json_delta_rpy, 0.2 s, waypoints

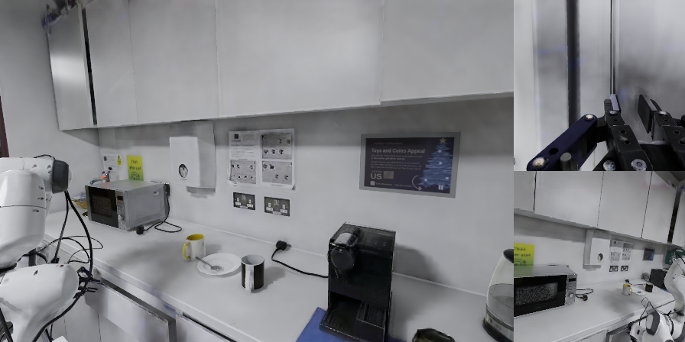R 315 402 -77, 83 -23 -51, -53 -2 -85, 26. Camera -100 -776 551, 80 58 -13, 58 -81 -2

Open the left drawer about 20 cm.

{"arm": {"position": {"x": -64.4, "y": -4.9, "z": -3.9}, "rotation": {"roll": -0.1, "pitch": 0.8, "yaw": 0.2}, "grip": 0.00}}
